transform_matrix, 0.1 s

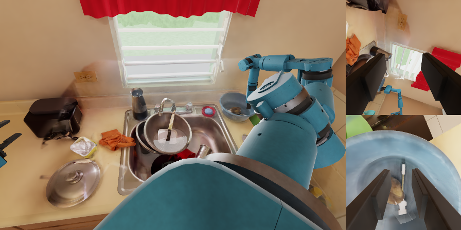R 159 -949 100, -20 -8 -98, -35 94 -1, 26. L 639 23 351, 47 -87 -17, 30 -2 95, 45. Base. Head -50 45. Camera 40 -46 765, 44 -55 -71, -76 -65 3
right matrix: -0.916 -0.350 -0.196 0.159 -0.341 0.937 -0.078 -0.949 0.211 -0.005 -0.978 0.100; gripper: 0.026
left matrix: 0.830 0.304 0.467 0.639 0.497 -0.023 -0.868 0.023 -0.253 0.953 -0.170 0.351; gripper: 0.045
base: 0.000 0.000 0.000
head: -0.869 0.785

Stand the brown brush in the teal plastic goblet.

right matrix: -0.923 -0.332 -0.196 0.160 -0.323 0.943 -0.079 -0.946 0.211 -0.010 -0.977 0.056; gripper: 0.024
left matrix: 0.831 0.302 0.467 0.639 0.496 -0.022 -0.868 0.023 -0.252 0.953 -0.169 0.351
